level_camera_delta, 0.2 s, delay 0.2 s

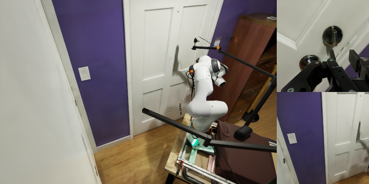R 737 838 1524, -20 -3 98, 79 -60 14, 31. Camera 1095, 0 62 78, 100 0 0

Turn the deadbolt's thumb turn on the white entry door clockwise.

R505516502498500499499
